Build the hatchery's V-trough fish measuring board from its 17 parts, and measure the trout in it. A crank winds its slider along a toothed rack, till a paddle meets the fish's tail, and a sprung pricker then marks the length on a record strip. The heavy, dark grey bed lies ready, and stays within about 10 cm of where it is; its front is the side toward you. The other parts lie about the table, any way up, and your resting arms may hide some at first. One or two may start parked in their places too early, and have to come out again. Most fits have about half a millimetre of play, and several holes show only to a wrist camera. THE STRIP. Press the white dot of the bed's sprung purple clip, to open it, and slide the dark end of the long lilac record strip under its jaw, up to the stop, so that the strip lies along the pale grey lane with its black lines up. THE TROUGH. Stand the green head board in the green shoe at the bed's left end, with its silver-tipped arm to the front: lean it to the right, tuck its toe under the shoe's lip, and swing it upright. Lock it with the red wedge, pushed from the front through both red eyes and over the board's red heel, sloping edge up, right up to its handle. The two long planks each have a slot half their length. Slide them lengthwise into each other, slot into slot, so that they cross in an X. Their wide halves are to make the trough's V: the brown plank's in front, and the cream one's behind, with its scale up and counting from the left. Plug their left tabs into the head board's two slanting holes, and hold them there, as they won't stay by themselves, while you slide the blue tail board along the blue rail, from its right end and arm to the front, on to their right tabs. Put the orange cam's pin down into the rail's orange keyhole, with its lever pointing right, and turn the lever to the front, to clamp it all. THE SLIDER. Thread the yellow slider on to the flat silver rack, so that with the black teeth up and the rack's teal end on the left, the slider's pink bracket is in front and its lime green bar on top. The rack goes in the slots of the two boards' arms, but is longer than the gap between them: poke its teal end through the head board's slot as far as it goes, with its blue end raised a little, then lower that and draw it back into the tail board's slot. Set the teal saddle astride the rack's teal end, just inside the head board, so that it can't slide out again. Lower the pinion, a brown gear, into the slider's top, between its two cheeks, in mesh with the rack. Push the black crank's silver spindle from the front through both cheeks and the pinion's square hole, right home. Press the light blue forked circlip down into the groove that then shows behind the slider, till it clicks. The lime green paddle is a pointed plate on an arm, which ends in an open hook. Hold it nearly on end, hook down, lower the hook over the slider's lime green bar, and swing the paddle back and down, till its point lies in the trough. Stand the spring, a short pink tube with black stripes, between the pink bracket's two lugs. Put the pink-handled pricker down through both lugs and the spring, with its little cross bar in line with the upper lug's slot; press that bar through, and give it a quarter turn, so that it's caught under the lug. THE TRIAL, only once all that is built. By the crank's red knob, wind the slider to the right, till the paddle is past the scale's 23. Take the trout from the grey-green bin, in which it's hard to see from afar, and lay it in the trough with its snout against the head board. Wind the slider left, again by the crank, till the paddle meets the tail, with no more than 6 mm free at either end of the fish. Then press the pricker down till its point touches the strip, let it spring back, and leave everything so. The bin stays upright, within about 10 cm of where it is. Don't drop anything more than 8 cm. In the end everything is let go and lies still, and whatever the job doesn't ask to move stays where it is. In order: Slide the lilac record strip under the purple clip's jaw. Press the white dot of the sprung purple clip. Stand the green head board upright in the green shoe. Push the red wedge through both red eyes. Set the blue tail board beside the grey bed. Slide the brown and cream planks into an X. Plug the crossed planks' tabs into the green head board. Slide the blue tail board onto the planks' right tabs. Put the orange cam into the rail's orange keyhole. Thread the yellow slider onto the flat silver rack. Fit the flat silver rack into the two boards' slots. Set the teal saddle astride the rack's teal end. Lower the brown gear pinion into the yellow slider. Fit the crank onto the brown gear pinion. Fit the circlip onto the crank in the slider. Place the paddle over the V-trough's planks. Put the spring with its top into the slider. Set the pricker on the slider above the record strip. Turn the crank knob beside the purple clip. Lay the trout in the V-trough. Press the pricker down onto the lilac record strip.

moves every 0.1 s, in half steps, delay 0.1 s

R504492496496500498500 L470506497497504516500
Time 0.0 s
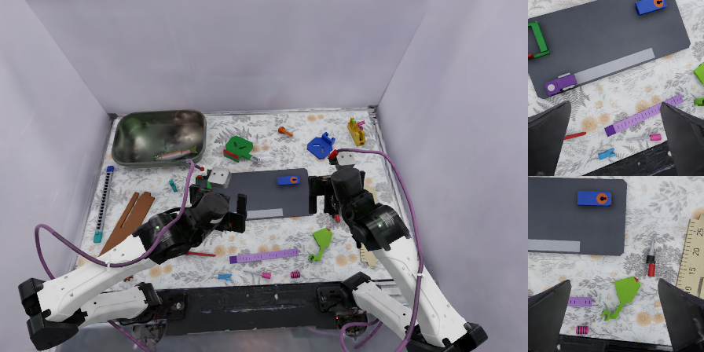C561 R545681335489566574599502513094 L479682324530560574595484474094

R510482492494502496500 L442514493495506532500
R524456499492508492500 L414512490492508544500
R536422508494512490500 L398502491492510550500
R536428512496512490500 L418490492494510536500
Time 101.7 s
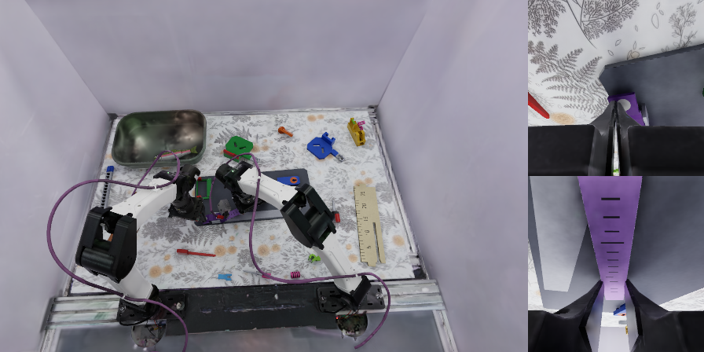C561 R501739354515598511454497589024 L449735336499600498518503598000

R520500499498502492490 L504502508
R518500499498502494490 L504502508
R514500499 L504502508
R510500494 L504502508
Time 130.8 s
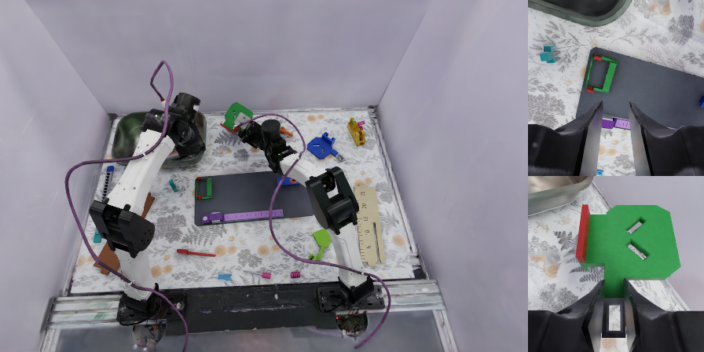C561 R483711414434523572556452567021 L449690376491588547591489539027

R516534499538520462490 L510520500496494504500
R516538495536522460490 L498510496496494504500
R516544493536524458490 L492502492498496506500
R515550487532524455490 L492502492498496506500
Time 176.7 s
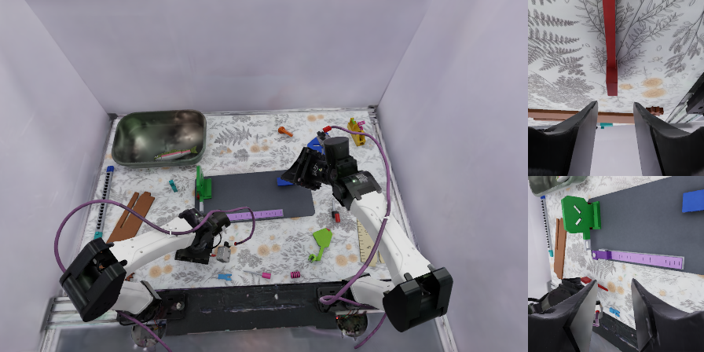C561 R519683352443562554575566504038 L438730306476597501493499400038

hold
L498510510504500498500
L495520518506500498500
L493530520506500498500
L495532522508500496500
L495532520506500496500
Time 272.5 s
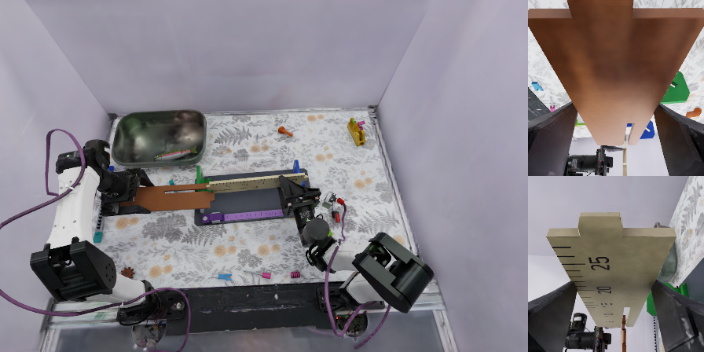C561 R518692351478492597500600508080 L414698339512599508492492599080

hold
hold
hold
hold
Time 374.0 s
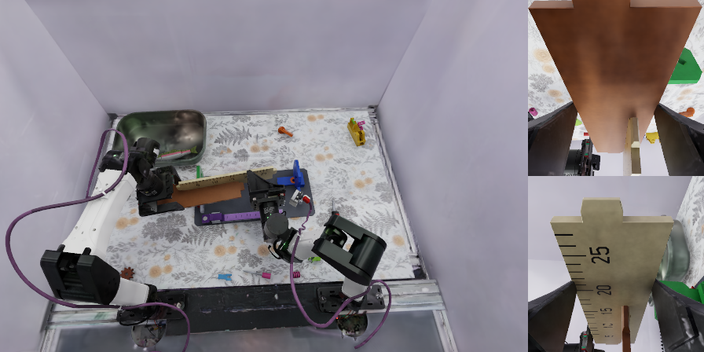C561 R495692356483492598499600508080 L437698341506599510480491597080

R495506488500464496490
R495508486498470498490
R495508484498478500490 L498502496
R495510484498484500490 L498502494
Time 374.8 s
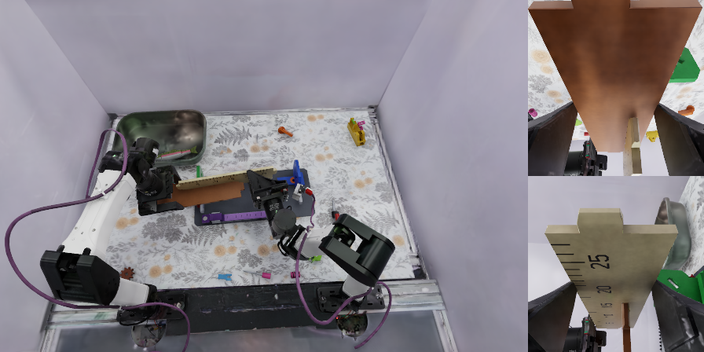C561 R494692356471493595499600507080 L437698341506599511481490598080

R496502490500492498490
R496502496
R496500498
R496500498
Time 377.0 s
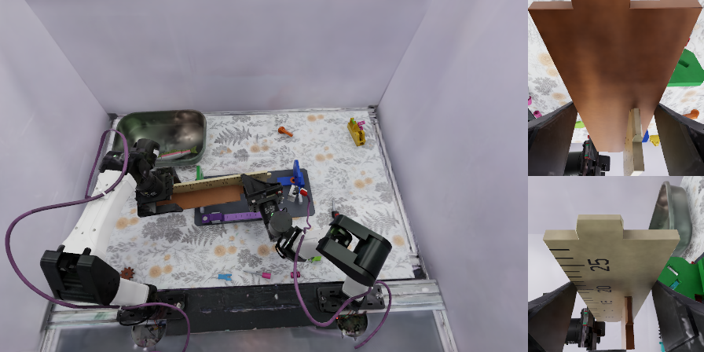C561 R490693353466494594499600506080 L437698340505599509482492598080

R470496495 L528494511504500490490
R470496495 L527496513504500490490
R472496495 L527494513504500490490
R472496495 L527494513504500490490
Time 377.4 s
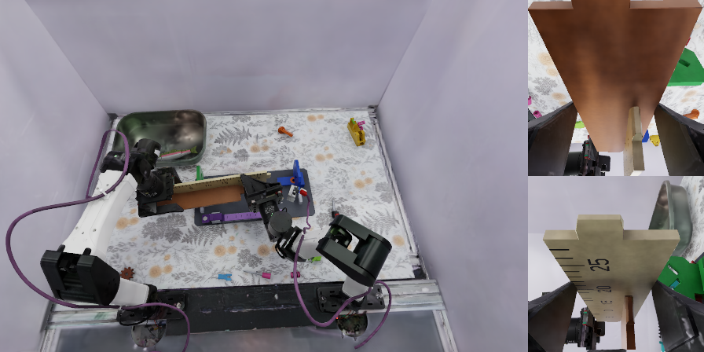C561 R489693353466494594499600507080 L437698340505599509482492598080

R476498495 L524494511502500490490
R486500495 L520496511502502490490
R492498496 L518496511502502492490
R496500496 L516496509502502492490
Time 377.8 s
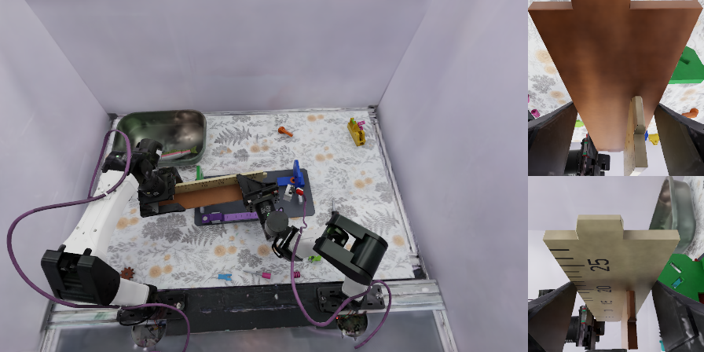C561 R487693353465493593499600507080 L438698340505599510481491598080

R496500496 L516496509502502492490
R496500496 L514496509502502492490
R496500496 L514496509502502492490
R496498496 L512494507502502494490
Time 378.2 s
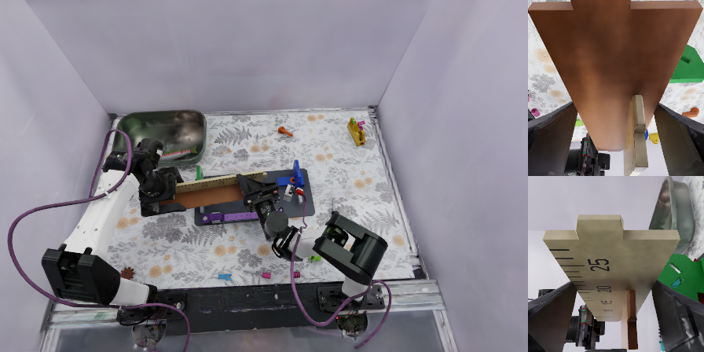C561 R487693353465493594500600507080 L439699340506599510481492598080

R496498496 L508494506
R494498496 L506494504
R494498496 L506494504
R496498496 L504494504
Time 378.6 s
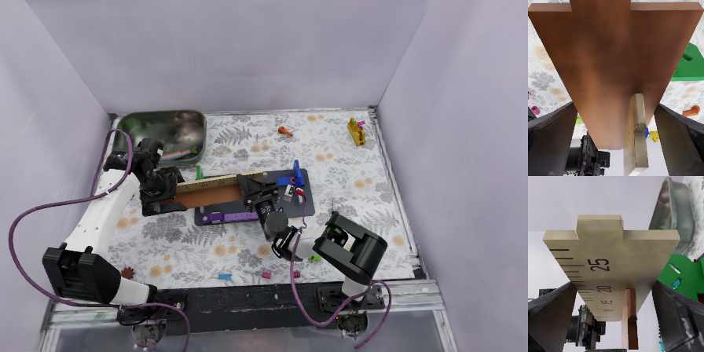C561 R487693353466493594500600507080 L440699341507599510482492598080

R496498496 L504494504
R496498496 L502496504
R494500496 L502496502
R494500496
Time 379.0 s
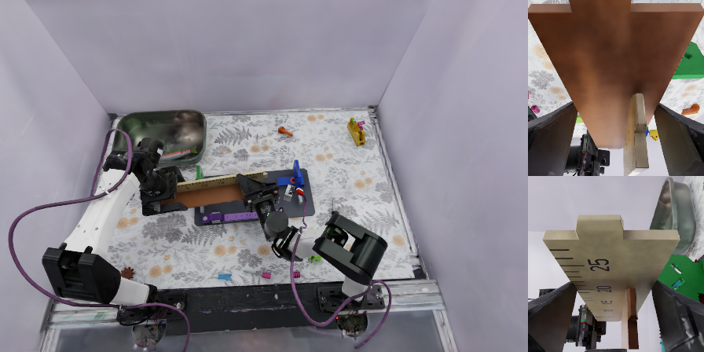C561 R487693353466493594499600507080 L440698341508599510482491598080

R494500496
R490502496 L502498502
R486502495 L504498502
R480502493 L506498504502500498490
R474502493 L508498504
R468504491 L510500504
R464502490 L512500505
R466504490 L510502504
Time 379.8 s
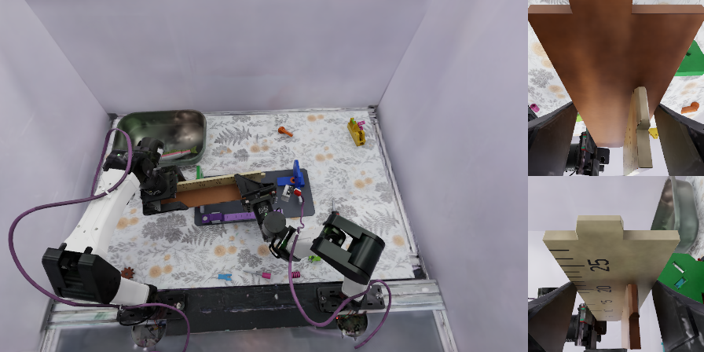C561 R484693353466492594498600508080 L441698341509599511482491598080

R472504493 L506504504
R478506497 L498506504
R484508503 L492508506500494508490
R488510507498506496490 L490508506500494510490
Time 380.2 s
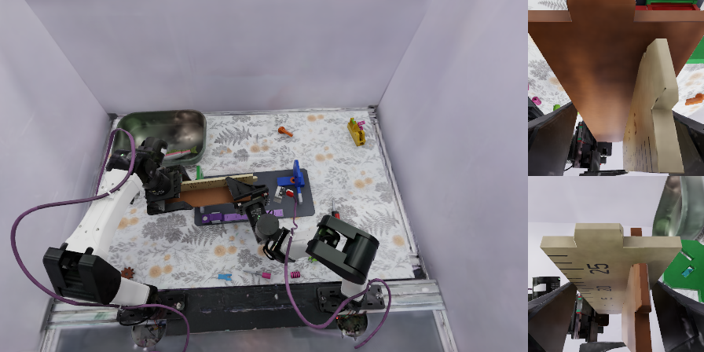C561 R478692350462492592497600508080 L445697341514598511484491598080

R490510508496506496490 L488510505500492510490
R492510508496508496490 L484510505499492512490
R488510507496506496490 L488510505500494510490
R488510505498506496490 L488510503500494510490
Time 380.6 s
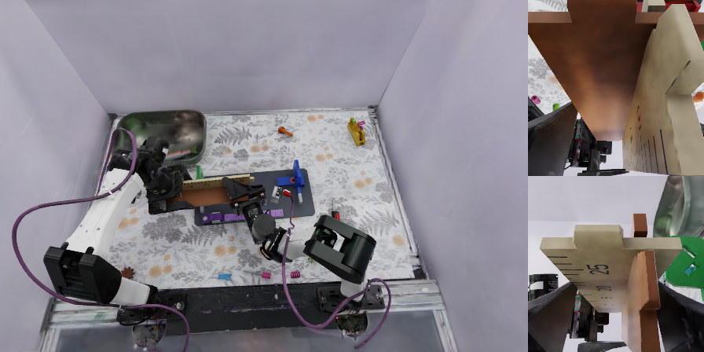C561 R477692350462492592497600508080 L445697342513598512484491598080

R482510503498504494490 L492512504498494510490
R478510499498504494490 L494512502498494508490
R476508499498502494490 L496512500498494508490
R478510497498500492490 L498512498496494506490
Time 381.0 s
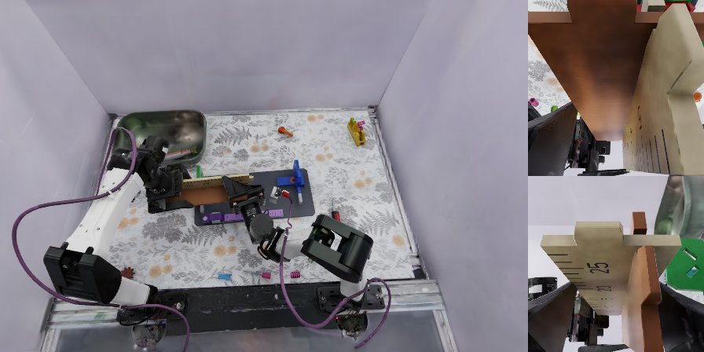C561 R476692351465492593496600507080 L445696342512598513484489598080

R480508495500498492490 L500512498496494506490
R480508495500498492490 L500512498496496506490
R480508495500498492490 L500512498496496506490
R482508495500498492490 L500512496496496506490
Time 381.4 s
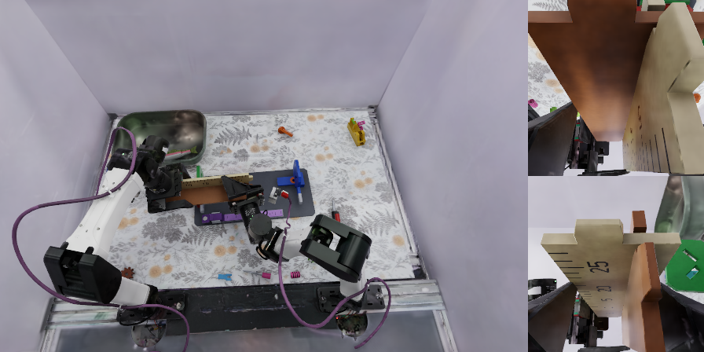C561 R476692351466492594496600507080 L444696343511599513483489598080

R482508493500496492490 L500512496496496504490
R482508493500496492490 L500512496496496504490
R482508493500496492490 L500512496496496504490
R482508493500496492490 L500512496496496504490
R482508493500496492490 L500512496496496504490
R482508493500496492490 L500512496496496504490
R482508493500496492490 L500512496496496504490
R482508493500496492490 L500512496496496504490
R482508493500496492490 L500512494496496504515
R482508493500496492490 L500512496496496504515
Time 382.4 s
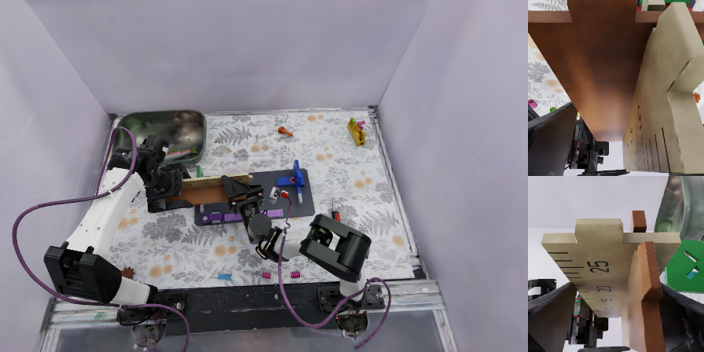C561 R476692351466492594496600507080 L444696343511599513483489598080

R480508493500496492490 L500512496496496504514
R500498504 L474520495493490516500
R536474540504522508490 L447534486487484525500
R553460556503532514490 L443538481485486527500
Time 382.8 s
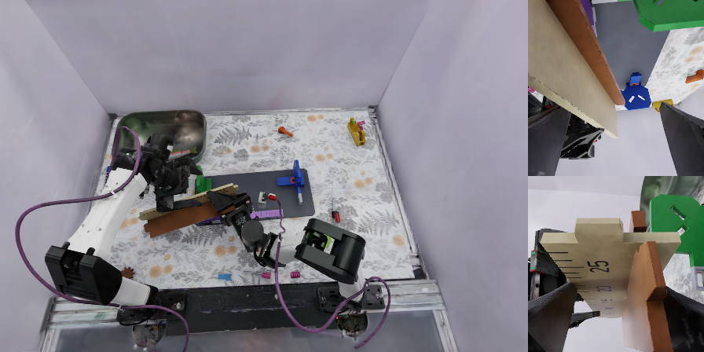C561 R465698343450498586505600505080 L452693345522596517487486598093

R550460550503530514490 L445536479485488527500
R541466532503524514490 L443520471483490527500
R527470513503516512490 L448502466483494525500
R518472505504512510490 L455472470487496519500
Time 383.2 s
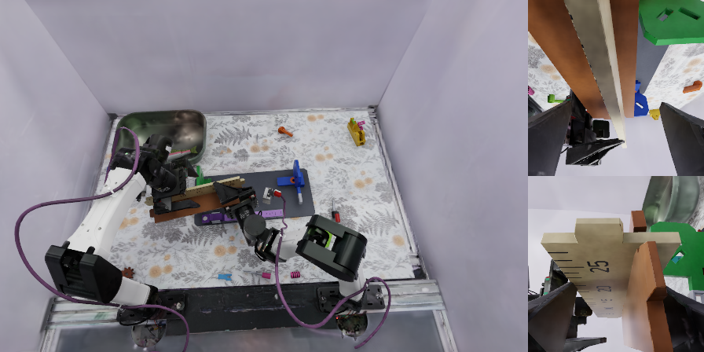C561 R470697349458497591504600506080 L449695343518598512483491598093

R514478503502508508490 L465444480495498516500
R508484498502504506490 L470426495503500512500
R502492496 L472426499507500512500
R498502496 L474452497503502512500
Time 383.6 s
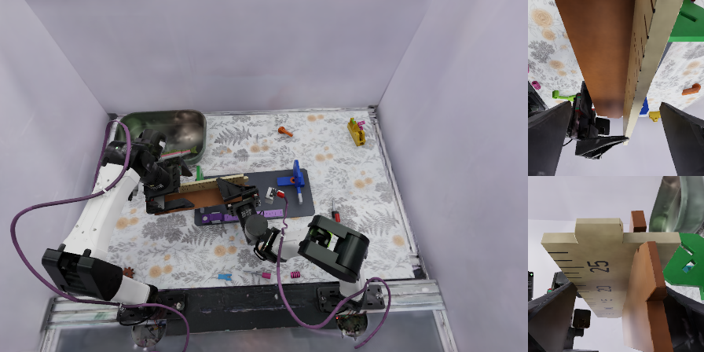C561 R472693350463493593500600507080 L447687341516598511481492598093

R496510498 L476478495501502514500
R496512498 L476498493499502514500
R496510498 L478502497499502514500
R498510498 L480500501503504512500
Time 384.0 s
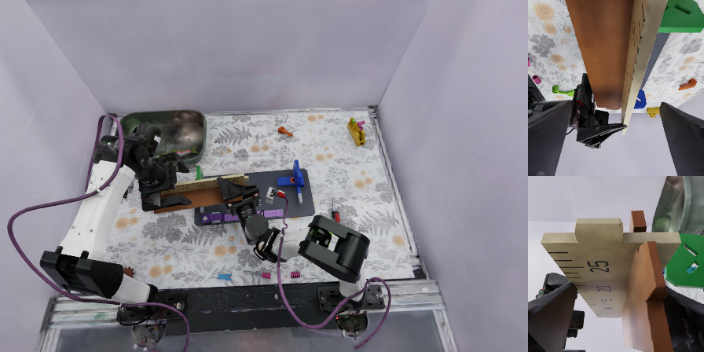C561 R473692350463492593499600508080 L446682340516598511480493598093

R498512498 L480500501503504512500
R498510498 L482498503506504510500
R498510498 L488496503504502508500
R498510500 L492496504504502506500
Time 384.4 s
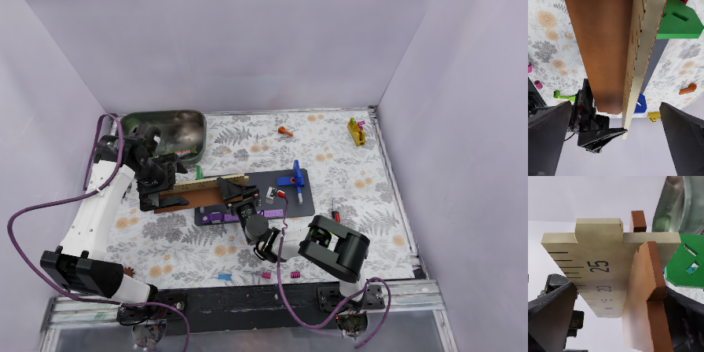C561 R473692350463492593499600508080 L444683340512599511481492598093

R498510500 L496496502
R498510498
R498510498
R500510500
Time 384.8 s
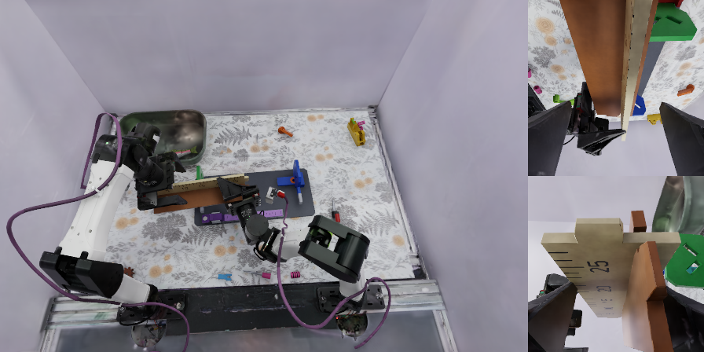C561 R473692350463492593499600508080 L443682341510599512482490598093

R500510500
R500510500
R500510500
R500510500
R500510500
R500508500
R500506500
R500506500
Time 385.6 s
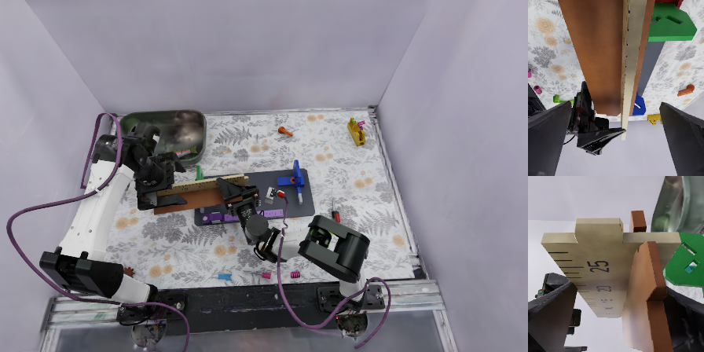C561 R472693350463493593499600507080 L443682341510599512482490598093

hold
hold
hold
hold
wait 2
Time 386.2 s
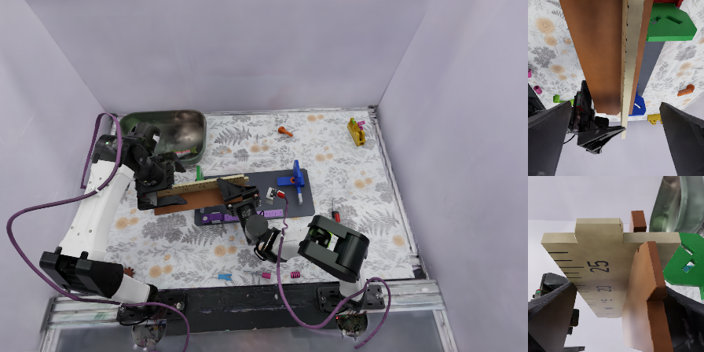C561 R472693350463493593500600507080 L443682341510599512482490598093

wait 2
R513508521492504498490 L498500498504512506500
R526518543486510495490 L496500498509524514500
R541520562480514493490 L492506494513536521500
R558508579478520495490 L490510492515544525500
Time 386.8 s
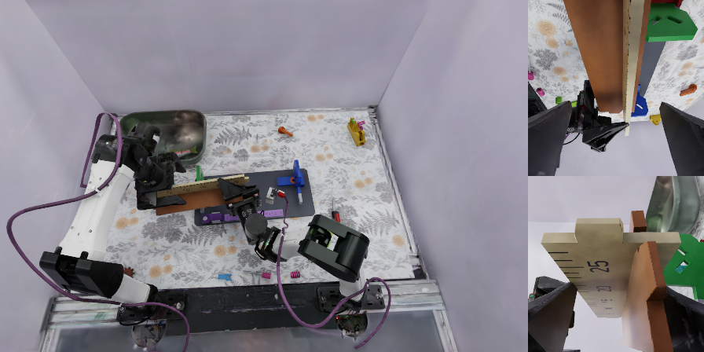C561 R474697352464498593502600503080 L443682340508599512486489598093

R545490560486516499490 L492508490511536521500
R543470556488516505490 L488508489513538521500
R543460556488516507490 L488506491515540523500
R541460556490516506490 L488506491515534519500
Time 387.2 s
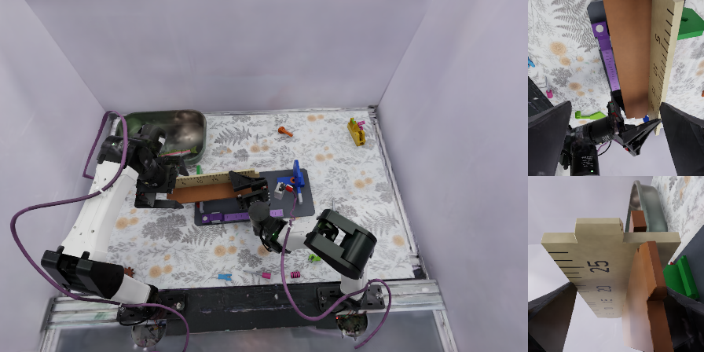C561 R480702360470509595507599492080 L443685339502599513504487599093

R561460569488524503490 L488504493515536521500
R579466578486530501490 L486504495515536523500
R579470574486530499490 L486502495515534521500
R581468566484528499490 L486504495515536523500
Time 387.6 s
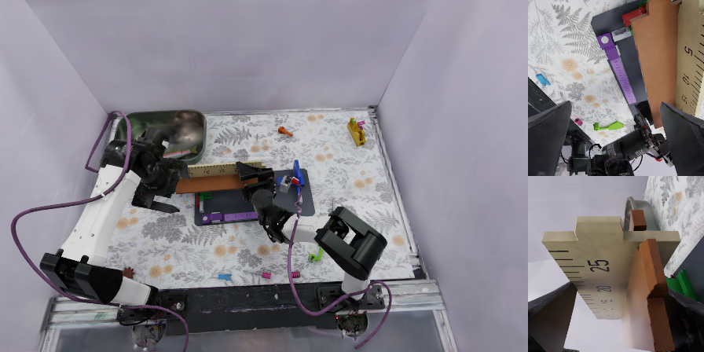C561 R487701368476517596504599484080 L442686337496599517521484597093

R576466556482524499490 L484504495515538523500
R564466547484520499490 L486502497515534521500
R570460549482518499490 L486502499515538523500
R572456547478516499490 L484502499515540525500
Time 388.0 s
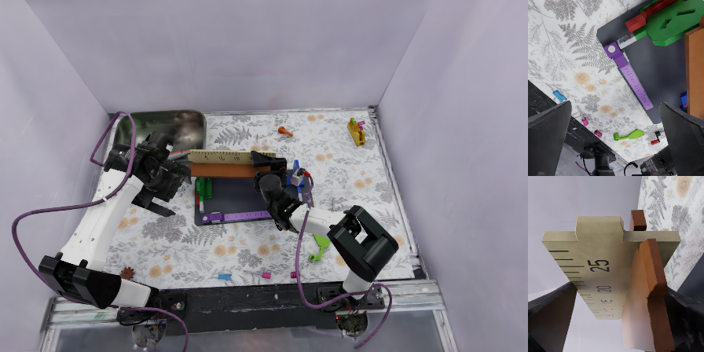C561 R498701377487526596503597474080 L441688336491597521537484592093

R556454537482512501490 L486500501515534523500
R552428534484506505490 L486500501515536523500
R545408530484500507490 L484500503515538523500
R533408524486496507490 L486500503515534521500
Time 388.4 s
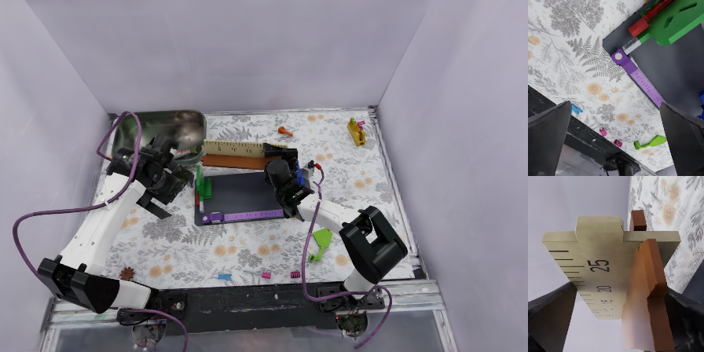C561 R507699383493538592503593462080 L440689335487596525553486584093

R525388519492492508490 L486498505515534523500
R514382507494486506490 L488496507515536523500
R504388500494482504490 L488496507515534523500
R498378494500476504490 L486498507513536523500
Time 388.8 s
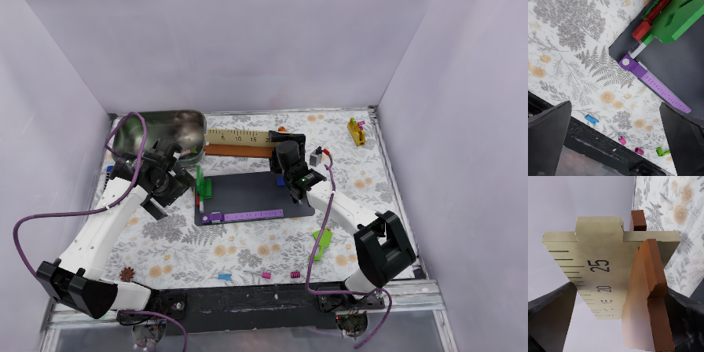C561 R511689387489544589501590456080 L440690334483594530566488574093

R495374488504472502490 L486498507515536523500
R491380482506472502490 L488496509515534523500
R483374479516468505490 L488496509515538525500
R479370475524464507490 L489494512517542527500
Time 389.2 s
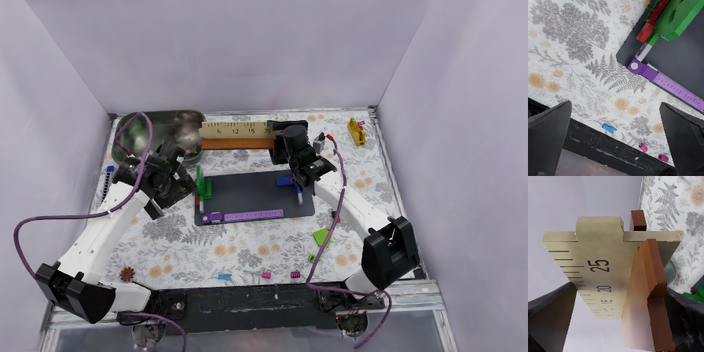C561 R509677387479546586503589454080 L439691334480592534578493562093

R487422475524470505490 L489496514517544529500
R497468478522480505490 L489494516517546529500
R503490484520488503490 L491490518517536525500
R504520490516494503490 L491490518517536525500
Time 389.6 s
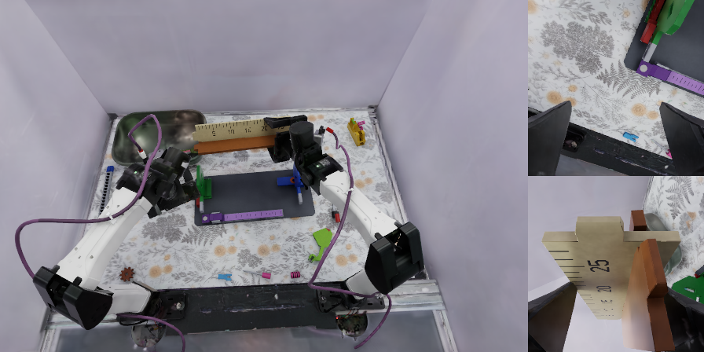C561 R507674385467542585506590458080 L439692333478589541589501545093

R502526500518496503490 L493490518517536525500
R502510504520498505490 L493490516517532521500
R502518506518498503490 L495488518517532521500
R500524506514498501490 L497488520517530519500
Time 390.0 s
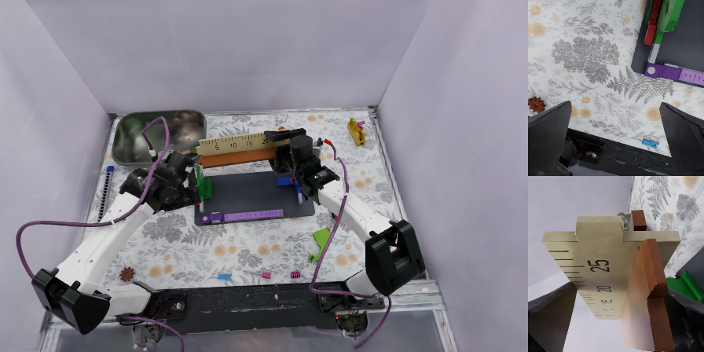C561 R508685382466543584508590456080 L439693333477586547595509530093

R500542506510498500490 L499488520517532521500
R500534508508498498490 L499488518515524517500
R498512508510498498490 L499488520517530519500
R498482510514498501490 L501486522519534521500
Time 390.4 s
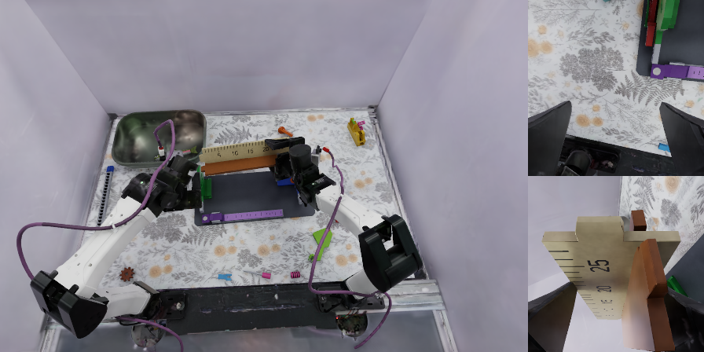C561 R508695381466545583509589455080 L439693334478583552597515517093

R498464510516498503490 L505486522519542525500
R498466510514498503490 L511484525521546527500
R500472508512498501490 L515482527523548529500
R500474506510498500490 L517482529523548529500
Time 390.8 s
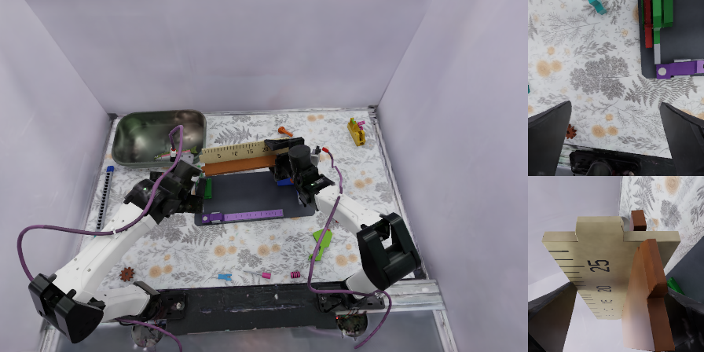C561 R508695382466543583508590457080 L440693335481579558597525498093

R500474506510498500490 L519478529525548527500
R502480504508500500490 L521476531527548527500
R502482504506500502490 L525476529527548527500
R502486504 L529474529529548525500
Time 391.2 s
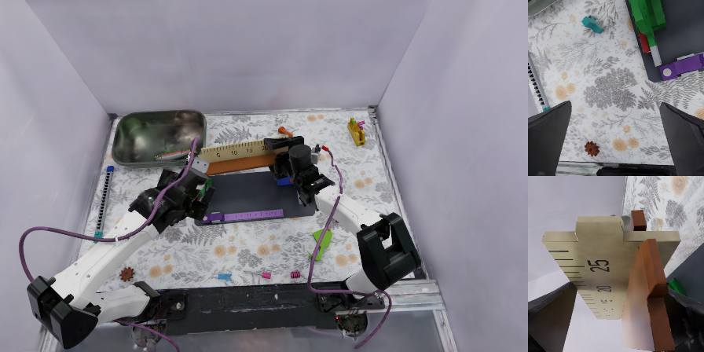C561 R507693382465541584509591460080 L443694336486574566590537477093

R502490502 L533472532529546525500
R502492500 L533470532529546523500
R500492498 L537466530531546523500
R500494498 L539466528533546524500
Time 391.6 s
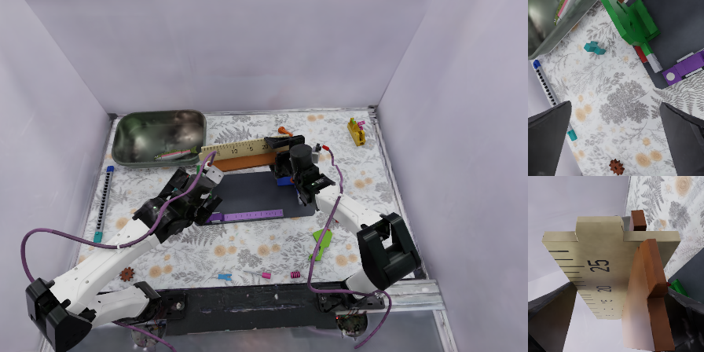C561 R508692383465540585508591460080 L448694337494568573577550459093

R500494498 L543464524533546522500
R500494498 L545462524535546522500
R500494498 L547458524535544520500
R500496498 L549458522537544520500
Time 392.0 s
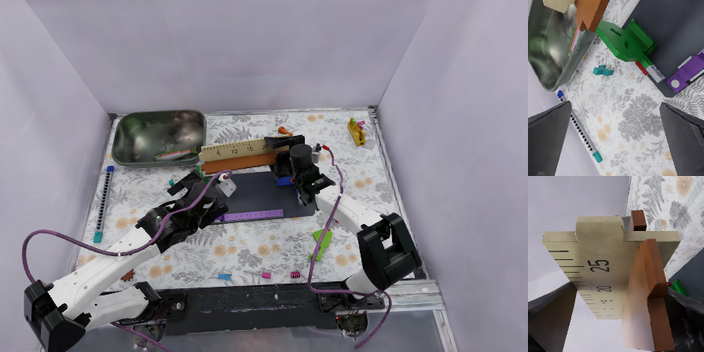C561 R508692383465540585508592461080 L453693338505562578558562448093

L553454520537544518500
L553454518539544518500
L557450517539544516500
L559448513541544516500
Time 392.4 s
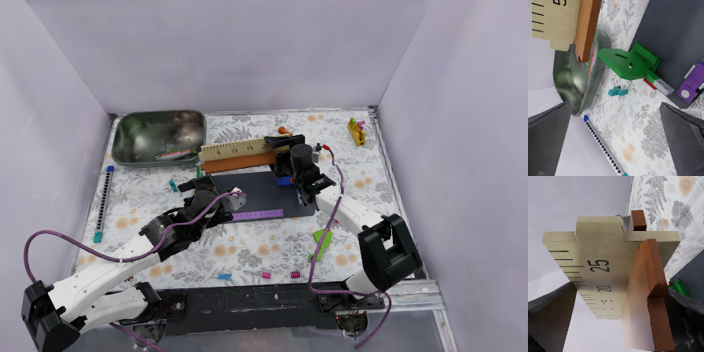C561 R508691383465539585508592461080 L459691339515554583538574444093

L564446511541544514500
L568444509543544512500
L573442513544546508500
L581438516544546504500
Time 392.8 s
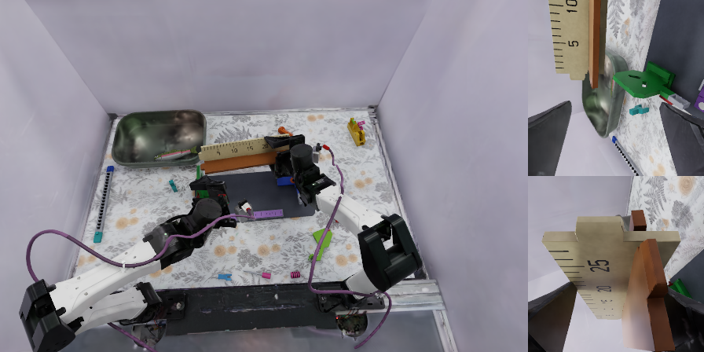C561 R508691383465539585508592461080 L466689339527546585517584449093

L570448543536534498500
L559460567526522495500
L548480588518512493500
L533474572514506491500
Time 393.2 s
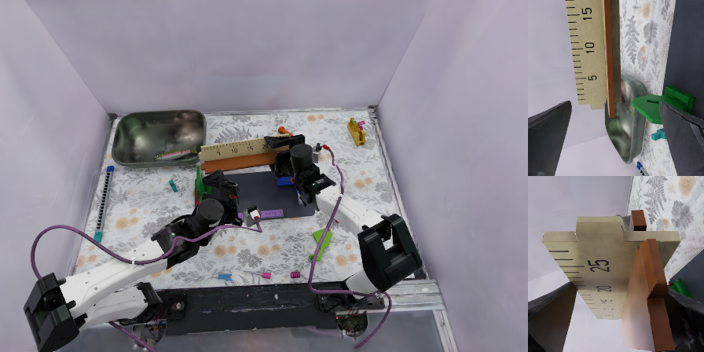C561 R508691383465539585508592461080 L474689344537539584505590456093

L535456572517504485500
L537444568519504483500
L537448574519504483500
L529458565517502485500
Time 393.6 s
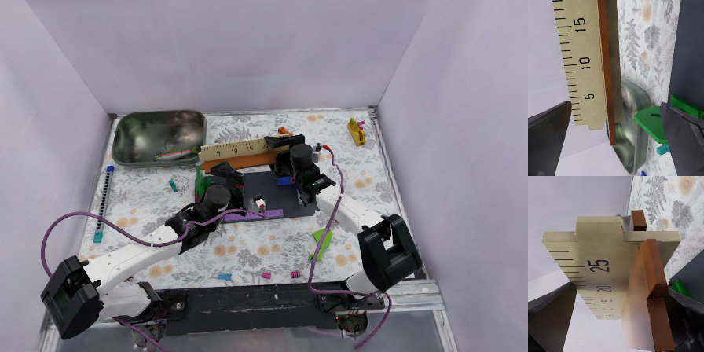C561 R508691383465539585508592461080 L477691354537540584503590456093

L526462553515502487500
L524456545515502487500
L524454543515502485500
L518456541515502487500
